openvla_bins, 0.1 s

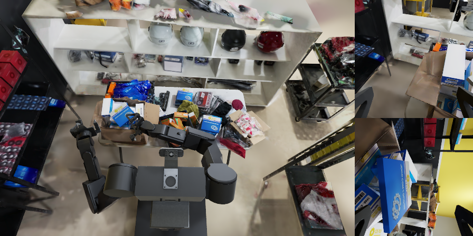R -284 17 1209, -85 -33 40, -15 -59 -79, 99. L -533 34 1163, -31 -61 73, 95 -27 18, 99. Camera 1439, 2 -50 -87

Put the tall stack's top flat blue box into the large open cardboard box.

130 127 124 130 127 128 255 128 128 128 128 128 128 254
